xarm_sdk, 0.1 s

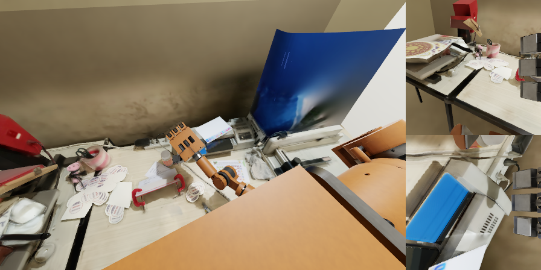R 543 -91 143, 21 -8 -98, -79 57 -22, 76, tips -131 -43 140, -177 -128 129, -156 -160 127, -132 -186 115. L -33 318 271, 45 70 -56, 89 -27 37, 93, tips -132 47 138, -185 153 123, -160 181 122, -131 205 111. Base. Head -25 48. Camera 83 -25 783, 59 -27 -76, -42 -91 0
right.set_servo_cartesian([542.7, -90.9, 143.4, -167.5, 3.0, -125.1])
right.set_gripper_position(568)
right.move_thumb(-131.1, -42.9, 139.6)
right.move_index(-177.2, -128.4, 128.5)
right.move_middle(-156.0, -159.7, 126.6)
right.move_ring(-131.5, -185.9, 114.8)
left.set_servo_cartesian([-33.4, 318.3, 271.4, 146.1, -48.0, 99.4])
left.set_gripper_position(650)
left.move_thumb(-131.9, 47.1, 138.1)
left.move_index(-185.3, 152.7, 123.1)
left.move_middle(-159.9, 181.4, 122.3)
left.move_ring(-131.5, 204.9, 111.0)
base.move(0.0, 0.0, 0.0)
head.move(-25.1, 48.1)

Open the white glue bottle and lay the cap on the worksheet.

right.set_servo_cartesian([547.6, -80.8, 145.3, -169.7, 2.4, -122.7])
right.set_gripper_position(559)
right.move_thumb(-130.8, -42.8, 139.7)
right.move_index(-177.0, -128.1, 127.9)
right.move_middle(-155.4, -159.2, 126.5)
right.move_ring(-130.6, -185.2, 115.1)
left.set_servo_cartesian([-33.4, 318.4, 271.3, 146.0, -48.0, 99.4])
left.set_gripper_position(648)
left.move_thumb(-131.5, 47.3, 138.1)
left.move_index(-185.9, 153.2, 122.8)
left.move_middle(-160.2, 181.7, 122.1)
left.move_ring(-132.0, 205.4, 110.7)
head.move(-25.2, 48.1)
